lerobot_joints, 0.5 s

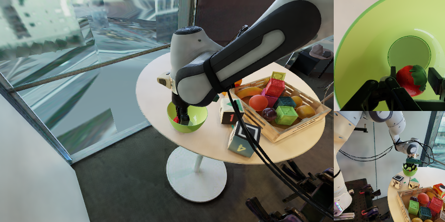R joints 7 39 7 -102 -7 139 -43, 633 157 23, -2 0 -100, -89 45 2, 51. Camera 321 435 509, 58 -39 -71, -56 -83 1
{"j1.pos": 7.0, "j2.pos": 39.0, "j3.pos": 7.3, "j4.pos": -101.9, "j5.pos": -6.9, "j6.pos": 139.0, "j7.pos": -43.4, "grip.pos": 58}

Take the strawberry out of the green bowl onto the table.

{"j1.pos": 7.8, "j2.pos": 38.8, "j3.pos": 6.4, "j4.pos": -102.7, "j5.pos": -6.8, "j6.pos": 141.4, "j7.pos": -42.9, "grip.pos": 58}
